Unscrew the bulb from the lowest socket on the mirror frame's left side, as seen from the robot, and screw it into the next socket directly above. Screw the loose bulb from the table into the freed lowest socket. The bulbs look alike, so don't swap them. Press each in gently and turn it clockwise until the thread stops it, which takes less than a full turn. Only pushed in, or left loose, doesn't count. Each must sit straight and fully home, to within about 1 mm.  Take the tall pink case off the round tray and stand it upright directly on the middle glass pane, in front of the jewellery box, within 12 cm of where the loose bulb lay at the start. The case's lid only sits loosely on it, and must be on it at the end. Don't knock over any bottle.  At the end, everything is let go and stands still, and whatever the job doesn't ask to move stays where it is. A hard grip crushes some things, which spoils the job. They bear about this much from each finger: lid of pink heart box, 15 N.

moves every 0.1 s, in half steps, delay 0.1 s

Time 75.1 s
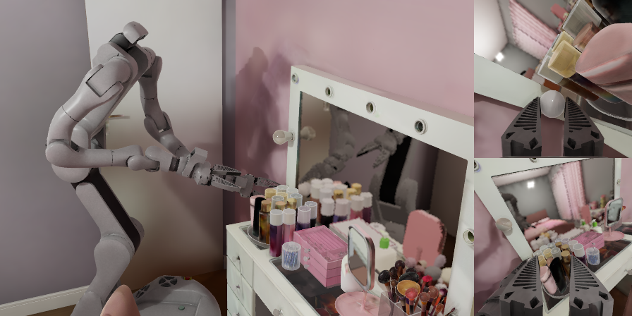C520 R498690694595532505496529404079e336645670 L542726742595529493471583453064e414659802

L499496493514512502500
L501496494513512502500
L501496494513512502500
L501496494516510503500
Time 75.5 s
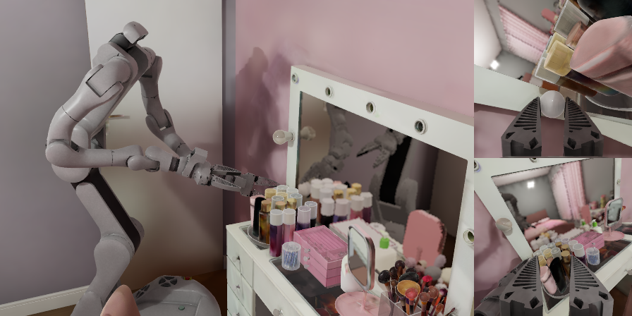C520 R498690694595532505496529404079e336645670 L542726742594532488466587463064e415658805

L500498496517506506500
L500498496515504505500
L500498496515502505500
L500498496517502506500
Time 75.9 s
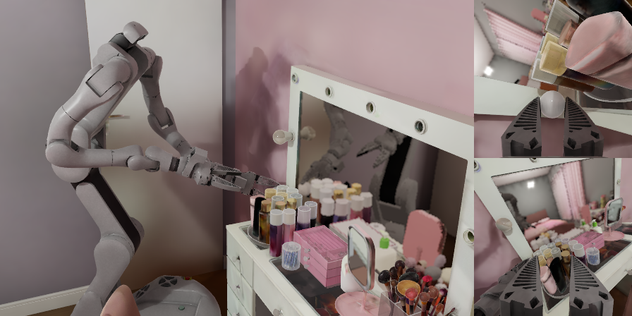C520 R498690694595532505496529404079e336645670 L542726742592537489462589475064e418656807

L500496496517502506500
L500496496517502506500
L500498496517500506500
L500498496517500506500
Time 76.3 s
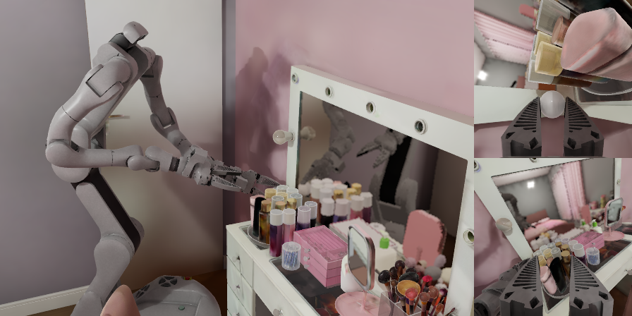C520 R498690694595532505496529404079e336645670 L542727742590542494457589487064e422656806

L500498496516502508500
L501498494514502507500
L500498496514502507500
L500498496516502508500
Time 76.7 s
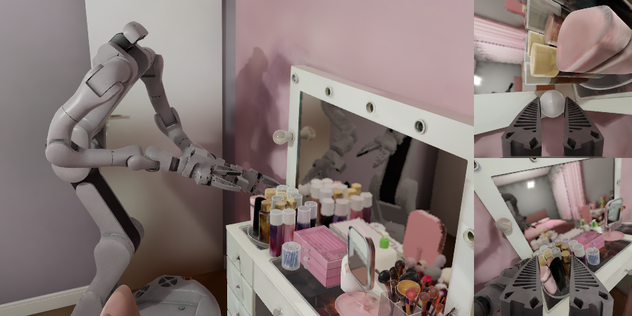C520 R498690694595532505496529404079e336645670 L542727741588547499453588497064e426655804

L500498496517502506500
L502498496515500505500e520500481
L502500496514500507500e517502479
L500500496516500508500
